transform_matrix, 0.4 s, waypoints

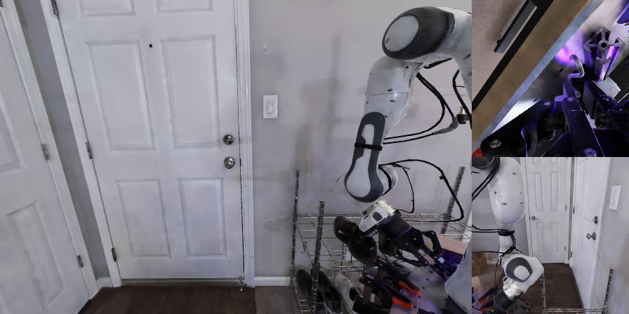R 80 -72 39, -85 6 -52, -45 -61 66, 15. Camera 55 616 499, 79 -55 -26, -58 -81 -4
matrix: 0.280 -0.447 -0.850 0.080 -0.792 -0.607 0.058 -0.072 -0.542 0.657 -0.524 0.039; gripper: 0.015

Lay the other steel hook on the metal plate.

matrix: 0.283 -0.449 -0.848 0.077 -0.788 -0.613 0.061 -0.073 -0.547 0.651 -0.527 0.042; gripper: 0.016
